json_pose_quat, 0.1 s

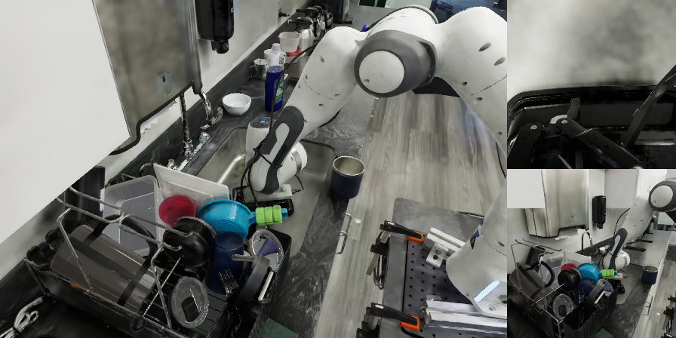R 586 -121 -106, 2 1 -100, 86 51 2, 88. Camera 308 590 705, 29 -71 -63, -92 -38 0
{"arm": {"position": [0.586, -0.121, -0.106], "rotation": [0.009, 0.494, 0.869, 0.008], "gripper": 0.088}}

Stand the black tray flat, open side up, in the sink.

{"arm": {"position": [0.610, -0.155, -0.119], "rotation": [-0.003, 0.556, 0.831, 0.000]}}
